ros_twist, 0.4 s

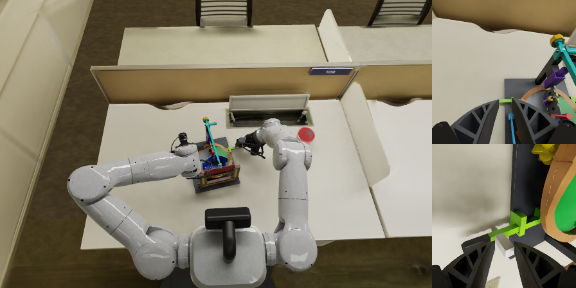R 561 -111 56, 17 55 -82, -19 84 52, 23. L 447 149 254, 63 12 -77, 21 -98 1, 26. Camera -106 45 1272, 48 -3 -87, -4 -100 1

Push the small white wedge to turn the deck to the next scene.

right_twist: {linear: {x: 0.011, y: -0.050, z: 0.000}, angular: {x: 0.00, y: 0.00, z: 0.00}}
right_gripper: {position: 0.023}
left_twist: {linear: {x: 0.000, y: 0.000, z: 0.000}, angular: {x: 0.00, y: 0.00, z: 0.00}}
left_gripper: {position: 0.026}
